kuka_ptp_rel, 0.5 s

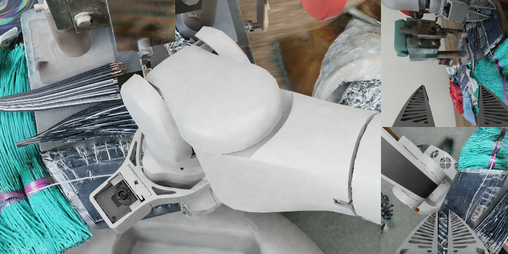R joints 9 -13 -121 -88 22 -25 56, 464 16 14, -1 1 -100, 73 69 0, 21. L joints 152 -16 -15 -163 81 -20 -25, 368 265 226, 94 0 -35, -35 1 -94, 119. Camera 301 -3 803, 30 2 -95, 10 -99 1

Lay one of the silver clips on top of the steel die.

R: PTP_REL {A1 -0.13, A2 0.22, A3 0.00, A4 0.40, A5 -0.03, A6 0.31, A7 0.17}
R: GRIP(21.1)
